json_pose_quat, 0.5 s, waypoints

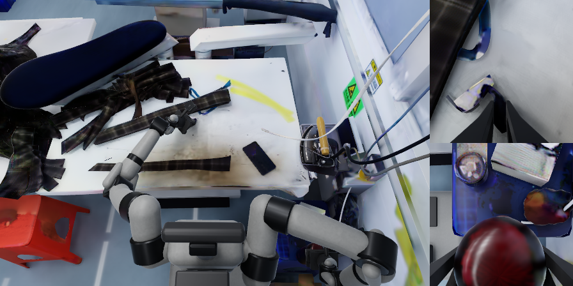R 32 -432 -84, 46 1 -89, 1 -100 -1, 69. L 589 90 25, 43 -55 -72, -78 -62 0, 12. Camera -109 -29 1057, 49 1 -87, 1 -100 0
{"right": {"position": [0.032, -0.432, -0.084], "rotation": [0.006, -0.972, -0.002, -0.235], "gripper": 0.069}, "left": {"position": [0.589, 0.090, 0.025], "rotation": [0.164, 0.833, -0.404, 0.340], "gripper": 0.012}}

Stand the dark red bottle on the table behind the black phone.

{"right": {"rotation": [0.005, -0.972, -0.001, -0.235], "gripper": 0.028}, "left": {"position": [0.590, 0.088, 0.039], "rotation": [0.165, 0.829, -0.405, 0.348], "gripper": 0.000}}
